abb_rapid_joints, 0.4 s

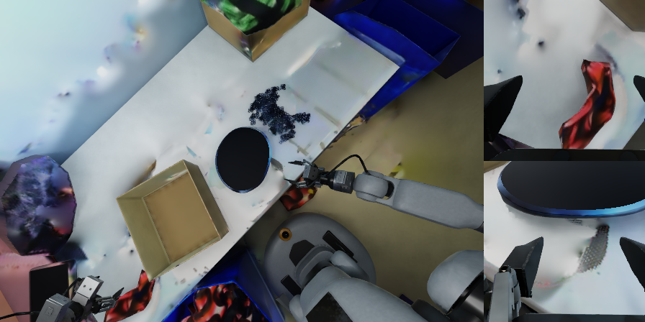R joints -104 40 32 121 34 -11 -6, 376 -220 94, 75 42 -52, 48 -87 0, 71. L joints -46 -29 87 -65 -22 19 74, 544 518 229, 11 -4 -99, -92 -39 -9, 98. Camera 385 -83 932, 19 -4 -98, -70 -70 -11
T_ROB_R: MoveAbsJ [-104.3,39.7,32.4,120.9,34.2,-10.9,-6.0], vmax, fine, tool0;
T_ROB_R: g_MoveTo 70.8;
T_ROB_L: MoveAbsJ [-46.1,-28.5,87.4,-64.9,-21.7,19.4,73.6], vmax, fine, tool0;
T_ROB_L: g_MoveTo 97.6;

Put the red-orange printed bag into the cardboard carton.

T_ROB_R: g_MoveTo 70.2;
T_ROB_L: MoveAbsJ [-46.2,-36.4,92.5,-58.9,-14.2,10.9,81.0], vmax, fine, tool0;
T_ROB_L: g_MoveTo 98.2;
